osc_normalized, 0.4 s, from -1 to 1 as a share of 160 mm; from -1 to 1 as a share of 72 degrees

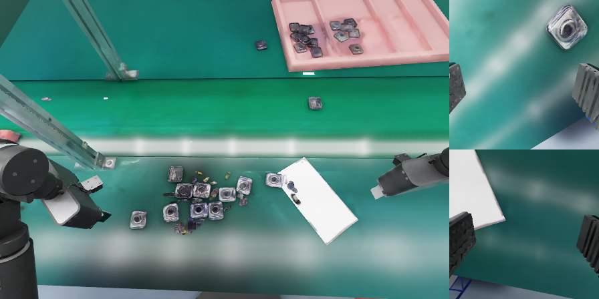R 512 -320 127, -2 0 -100, 23 -97 -1, 72. L 472 362 110, 0 -2 -100, -69 -72 1, 74. Camera 367 45 636, 43 3 -90, 2 -100 -2

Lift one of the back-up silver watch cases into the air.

[0.212, 0.546, 0.095, -0.005, -0.004, 0.147, -0.59, -0.051, -0.306, -0.069, 0.005, -0.009, -0.447, -0.44]
